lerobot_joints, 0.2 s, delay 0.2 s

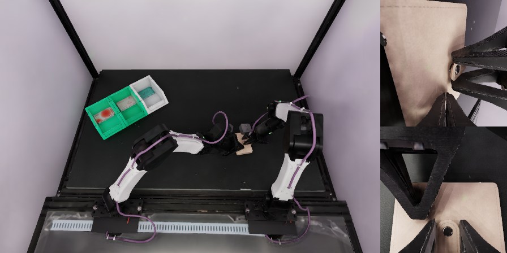R joints -6 114 69 -58 -37 -111, 304 -236 32, -12 61 -78, 98 19 1, 20. L joints -56 133 81 16 20 -75, 273 -214 28, 13 -82 -55, 8 -54 83, 0. Camera -171 -12 956, 51 3 -86, 2 -100 -2
{"right_j1.pos": -5.7, "right_j2.pos": 113.6, "right_j3.pos": 69.0, "right_j4.pos": -58.3, "right_j5.pos": -37.0, "right_j6.pos": -111.5, "right_grip.pos": 23, "left_j1.pos": -56.2, "left_j2.pos": 132.5, "left_j3.pos": 80.8, "left_j4.pos": 15.6, "left_j5.pos": 19.9, "left_j6.pos": -75.3, "left_grip.pos": 0}

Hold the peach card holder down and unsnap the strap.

{"right_j1.pos": -6.2, "right_j2.pos": 113.3, "right_j3.pos": 72.1, "right_j4.pos": -64.2, "right_j5.pos": -37.6, "right_j6.pos": -113.2, "right_grip.pos": 8, "left_j1.pos": -56.2, "left_j2.pos": 132.8, "left_j3.pos": 80.2, "left_j4.pos": 14.5, "left_j5.pos": 19.8, "left_j6.pos": -75.0, "left_grip.pos": 0}
